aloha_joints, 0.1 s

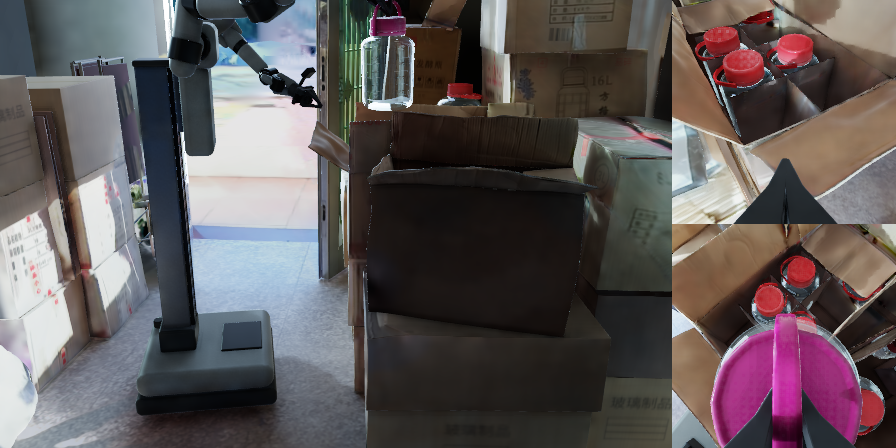R joints -78 38 -22 -84 16 83 -68, 616 -197 1365, 50 40 -77, 61 -79 -1, 11. L joints -37 90 -69 -122 56 -19 -8, 455 199 1030, 69 -61 -38, -66 -75 1, 0. Torso joints 709. Base. Camera 208 -2015 1370, 13 93 -34, 99 -14 0
[-0.639, 1.566, -1.197, -2.135, 0.971, -0.325, -0.144, 0.00, -1.353, 0.672, -0.380, -1.467, 0.271, 1.444, -1.186, 0.12, 0.709, 0.000, 0.000, 0.000]

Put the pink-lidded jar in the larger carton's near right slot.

[-0.639, 1.566, -1.197, -2.134, 0.971, -0.325, -0.144, 0.00, -1.355, 0.638, -0.380, -1.468, 0.270, 1.460, -1.180, 0.00, 0.709, 0.000, 0.000, -0.002]
